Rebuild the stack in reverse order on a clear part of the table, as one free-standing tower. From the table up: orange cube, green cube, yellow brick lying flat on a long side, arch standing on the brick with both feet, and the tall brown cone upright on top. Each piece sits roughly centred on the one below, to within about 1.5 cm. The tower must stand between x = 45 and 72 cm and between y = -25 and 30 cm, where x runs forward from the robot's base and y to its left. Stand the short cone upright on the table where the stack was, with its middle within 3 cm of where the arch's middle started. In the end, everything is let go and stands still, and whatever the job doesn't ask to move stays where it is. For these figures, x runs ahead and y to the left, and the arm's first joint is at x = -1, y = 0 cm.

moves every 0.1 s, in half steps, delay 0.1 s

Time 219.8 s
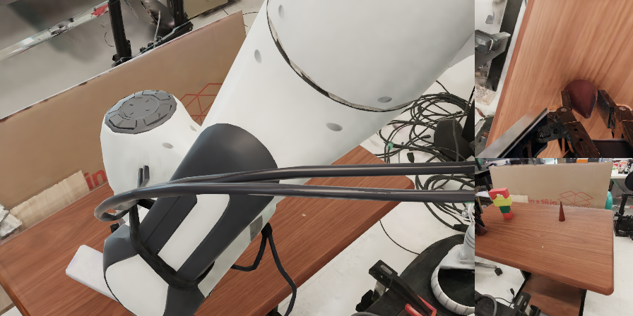C546 R481675354500600500411500546032e546526307

R499502503500498500470
R501502502498498501470
R503502501498498501470
hold
hold
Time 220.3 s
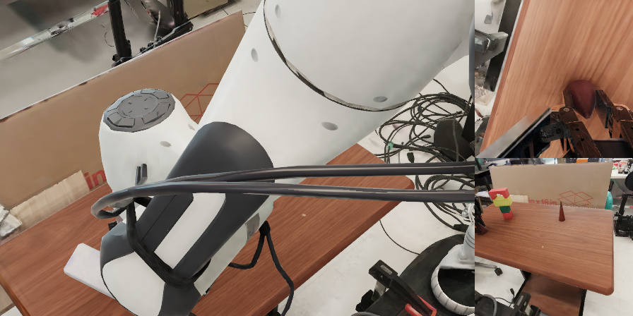C546 R480675354500600500411500545030e546526307

hold
hold
R506480503
R509460504
R527448524
R547436540
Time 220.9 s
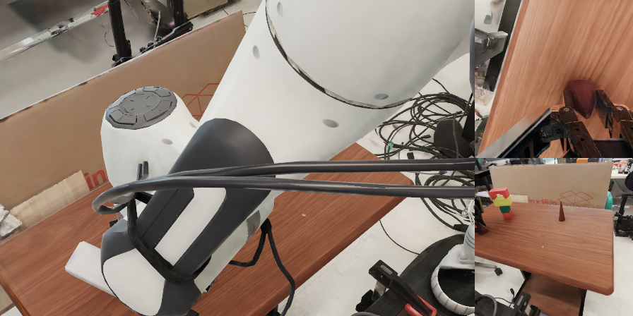C546 R480674355499600500411499545030e547526308

R562430551
R573438558
R576448561
R576460561
R558468539
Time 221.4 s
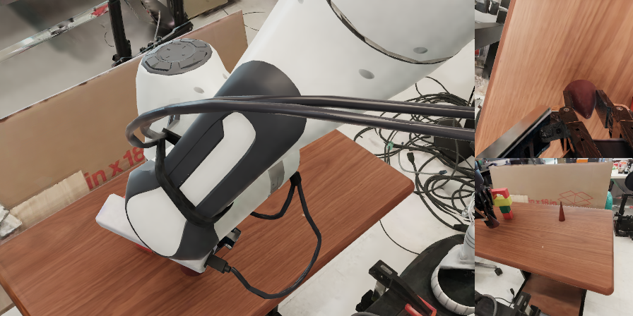C546 R489668368499600501411498545030e552523309

R545480541
R535490547
R531494556
R524498553
R511506549
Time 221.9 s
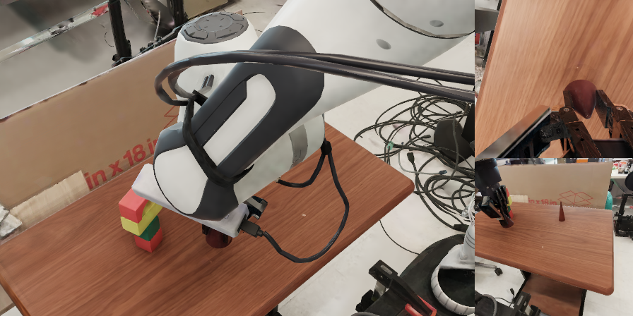C546 R497667379498600501411498545030e554524313

R496512539
R488514532
R488512527
R489508522
R493504520
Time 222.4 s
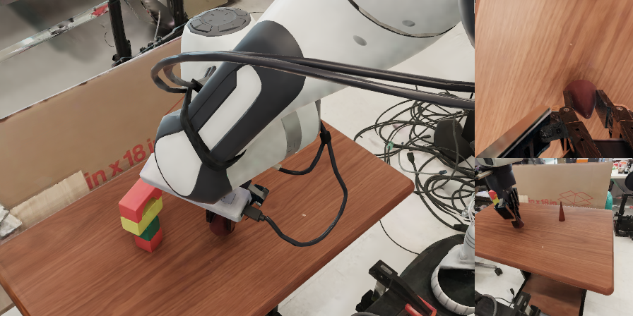C546 R497671386499600501411498545030e552527317

R493500517
R492498515
R492498514
R492498511
R494494506
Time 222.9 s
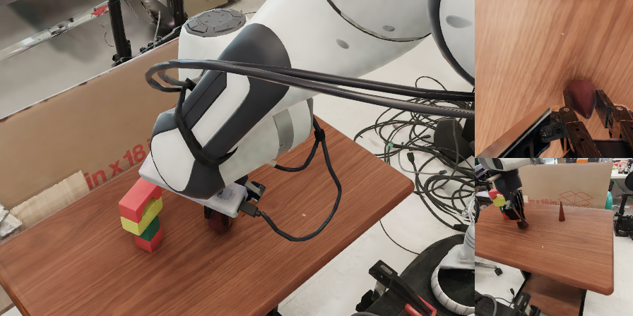C546 R496674390499600501411498545030e550530320

R496492500
R496488497
R497486495
R497484495
R497484495
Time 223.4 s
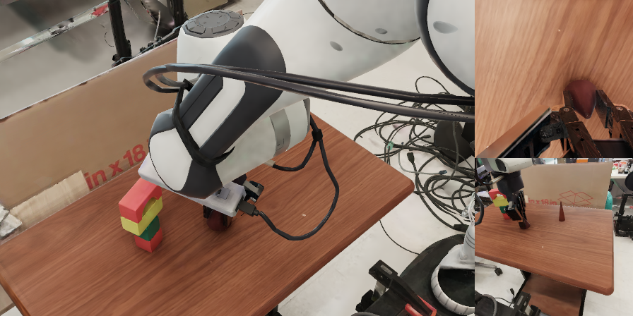C546 R496675390499600501411499545030e549531321

R498486496
R498488496
R500490496
R503492496
R503494496
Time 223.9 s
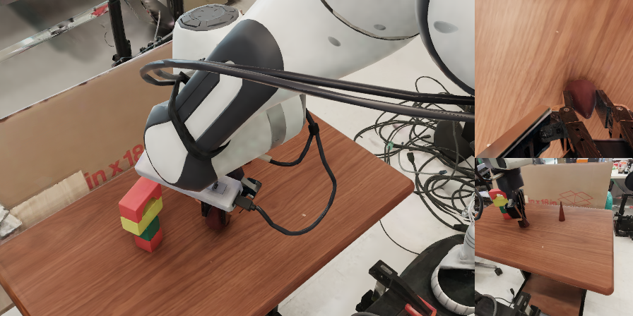C546 R495673390500600500411500545030e549531321

R503496496
R503498496
R504500495
R504500495
R504500495
hold
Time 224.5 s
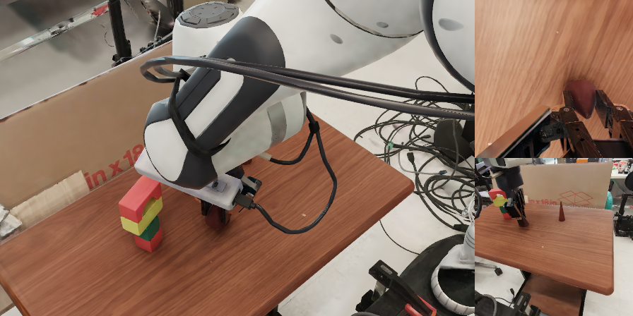C546 R495673390500600500411500545029e550530320

hold
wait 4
R499506503
R499510503
R497514504
R497518504
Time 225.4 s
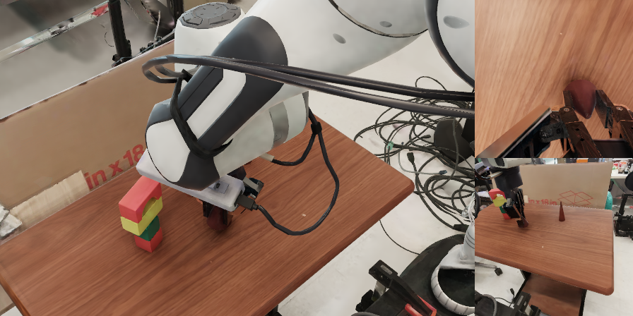C546 R496673389500600499411500545029e550530320

R496518505
R494520506
R495520507503502501518
R493518508503502501518
R493518508503500501518
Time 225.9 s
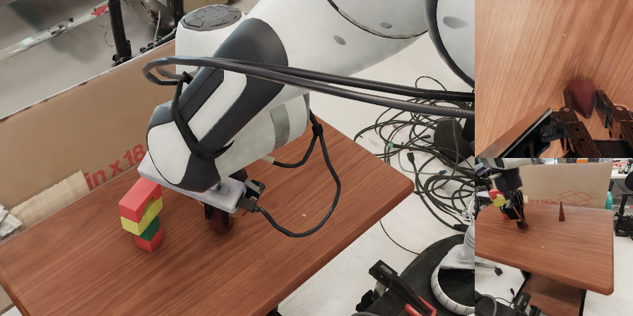C546 R496673389500600499411501545033e550530320

R491516509503500501511
R491516509
R493514508
R492512507
R494506506
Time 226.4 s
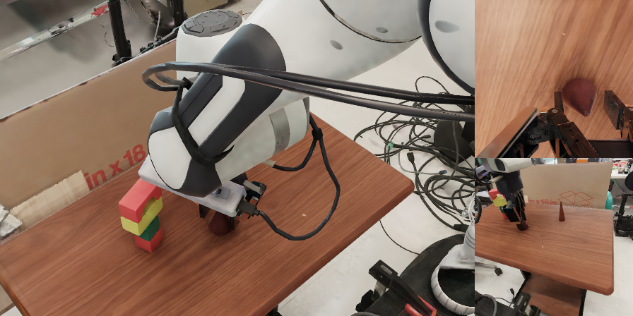C546 R496675389500600500411500545047e549531320

R494500506
R494498506
R496496502
hold
R504476503499502498540
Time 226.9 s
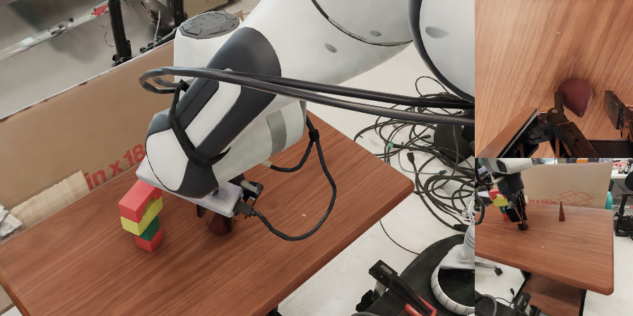C546 R495675390500600500411500545047e548532321

R507456508499502498540
R515444533499502498537
R529436553498502496528
R539434568498500496518
R536450553496498497509
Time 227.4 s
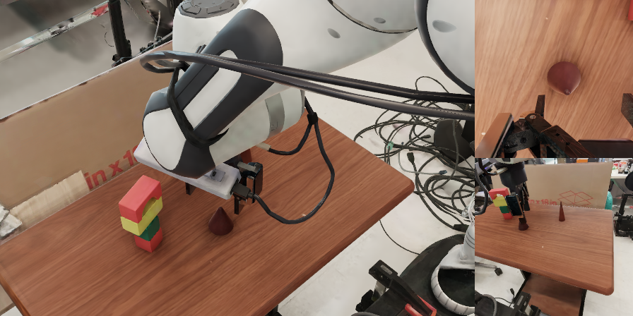C546 R495670396499600502411498546083e550531321

R540460558
R542468564496496497500
R543468575496496497500
R535476561496496497500
R532484560495496496500
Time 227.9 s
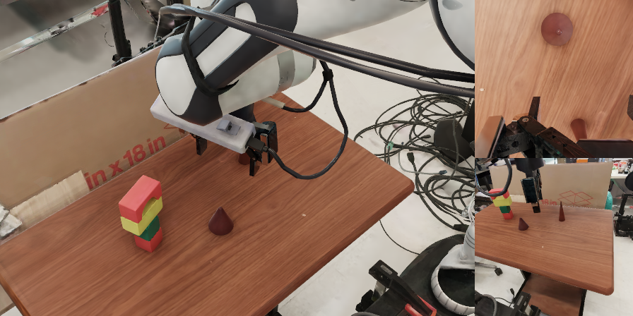C546 R500663408499600502412498547088e552531324

R528492555495494496500
R527494554495494496500
R525496550496496497500
R525496541496496497500
R521496534496496497500
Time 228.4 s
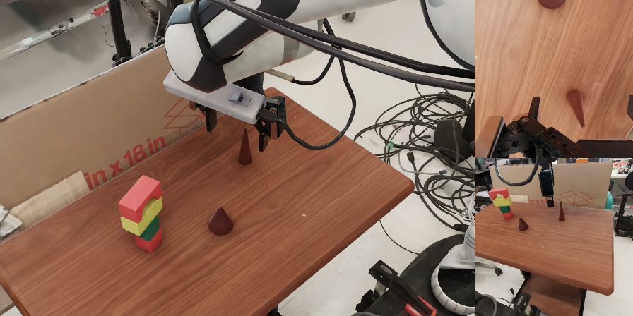C546 R503661418499600502412498547088e553533327

R520496528496496497500
R518496524495496498500
R519498522495496498500
R519498522495496498500
R520498521496496497500
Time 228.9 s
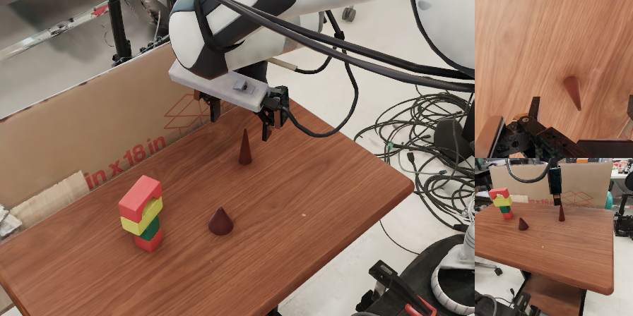C546 R505660423500600502412499547088e553535330

R518498517
R517498511
R515498506495496498500
R515498503495496498500
R514498501495496498500
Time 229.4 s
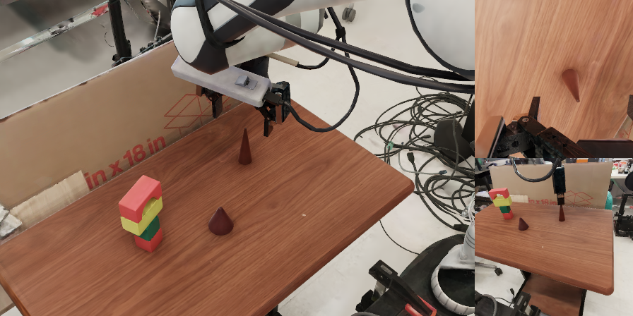C546 R505660425500600502411499546088e553536331

R514498501
R513498502
R507498501
hold
hold
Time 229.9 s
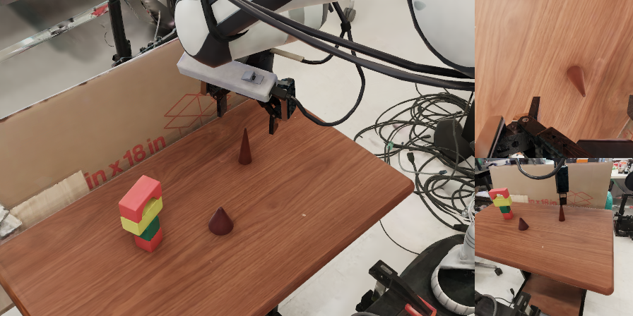C546 R507660425500600500411500545088e553536331

hold
hold
hold
hold
hold
hold
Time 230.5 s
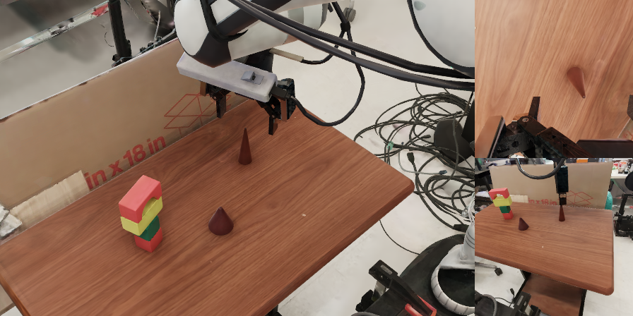C546 R507660425500600500411500545088e553537332

hold
R497520499
R496540497
R496556497
R496568502
R495562507505502502487
R497552511505502502487
R495532512505502502476
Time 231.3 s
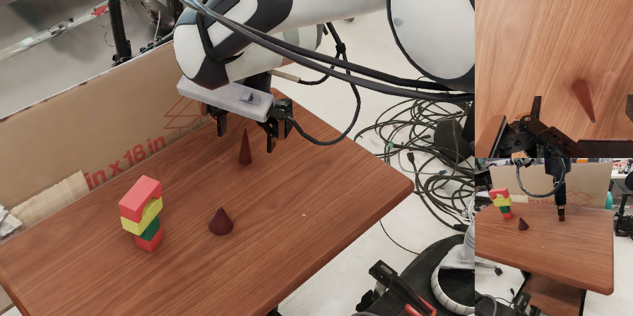C546 R507669423501600498411502545080e551540334

R495514512505500502486
R495504512505500502472
R495500512504500503483
R497500511504500503472
R498502508504500503479
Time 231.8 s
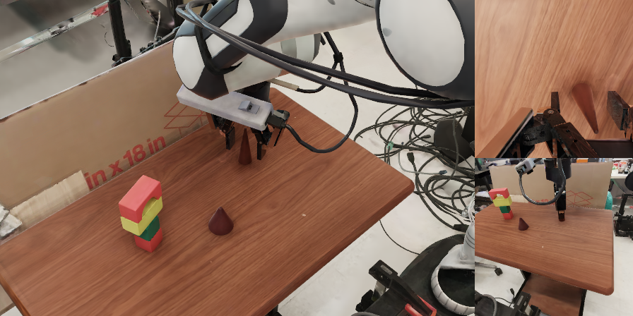C546 R507672423501600498411502545048e550542335

R499502507504500503460
R500504504503500501466
R500502500503500501468
R501502497500500500477
R501500497500500500483
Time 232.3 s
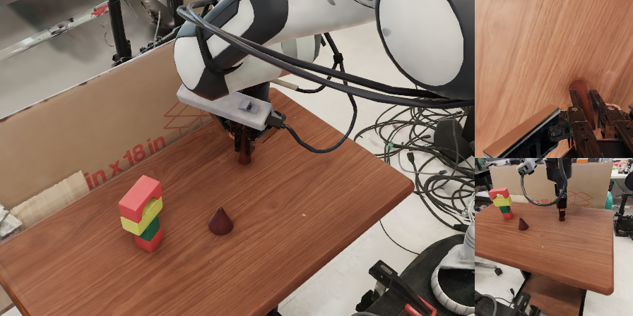C546 R506672425500600500411500545017e550542335

R503500496500500500483
R503500496500500500483
R503500496
R503500496
R503500496
R503500496
R502480495
R498458492
R480424472
R463392452
R445370423
R436362403
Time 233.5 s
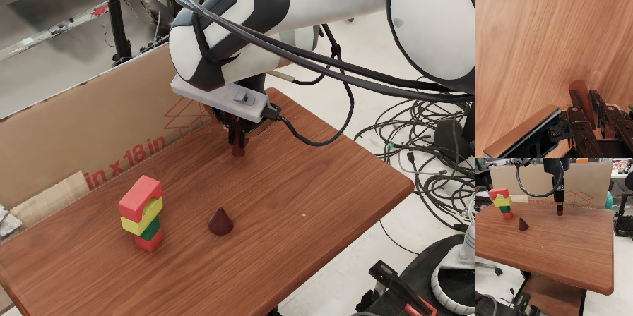C546 R502665423498600501410498544017e551539332

R434366390497504495490
R435376385498504492490
R445398395498504492490
R454418407498506492490
R462434418498506492490
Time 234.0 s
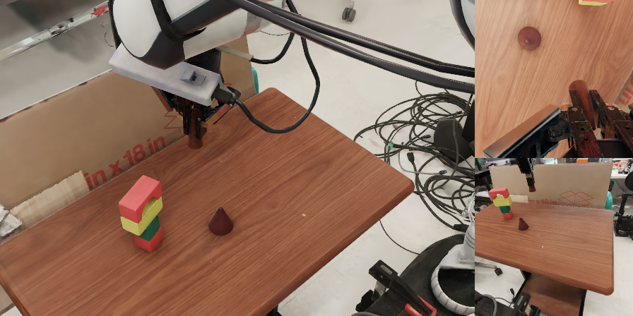C546 R486644406497600501410497543017e553528320

R479452441498506492490
R475462441500506491490
R470470437501506493490
R464472433501504493490
R468474438501504493490
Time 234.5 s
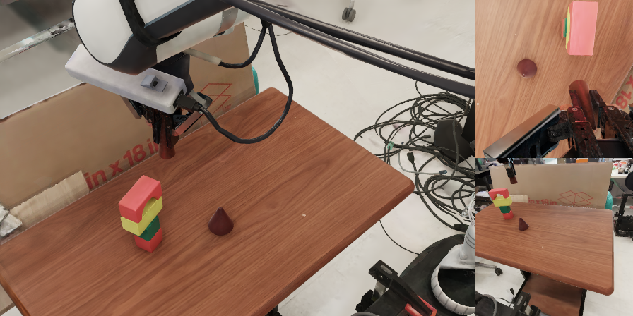C546 R477638395497600500410497544017e554524314

R477486449501504493490
R487496459501506493490
R492502468501506493490
R494504476501506493490
R495504482502506492490
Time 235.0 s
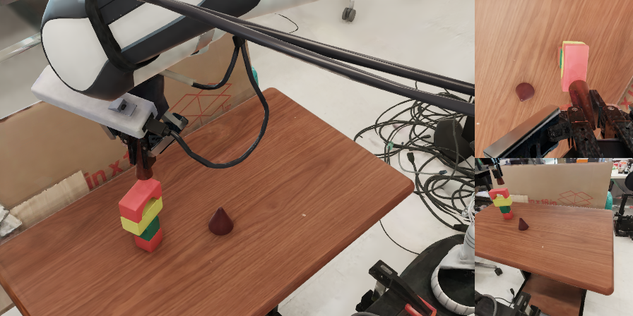C546 R471639386497600499410498543017e553524311

R493504488503504494490
R492504489503504494490
R491506491504504495490
R489506492504506495490
R491506496504506495490
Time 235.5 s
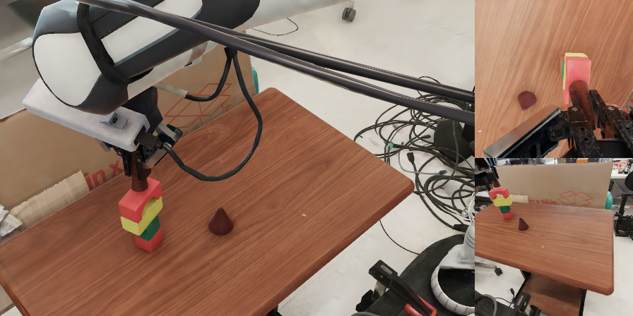C546 R470640382498600498410499543017e552524311

R493502499504506495490
R496500505504504495490
R497498506504504495490
R498496508504504495490
R498496508505504497490
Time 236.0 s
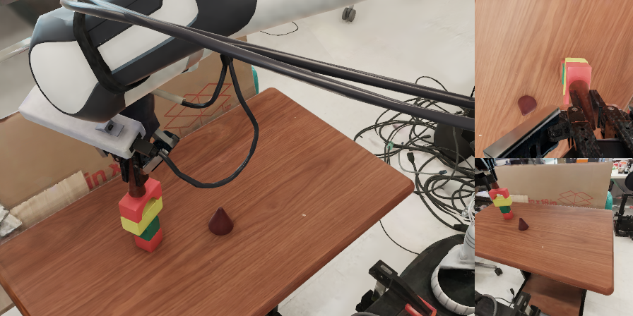C546 R469641381499600498410500544017e551524311

R497496506505504497490
R497496506
R497496506
R498496505
R498498505
